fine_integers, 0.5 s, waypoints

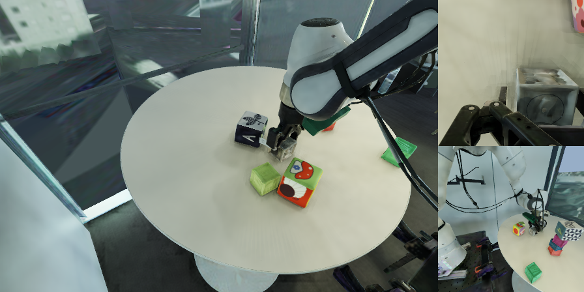R 608 29 32, -1 1 -100, -7 100 1, 76. Camera 319 455 523, 58 -39 -71, -56 -83 0
60750,2922,3165,1112,-31345,-83,7601

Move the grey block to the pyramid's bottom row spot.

60863,2945,3511,726,-31402,-10,982
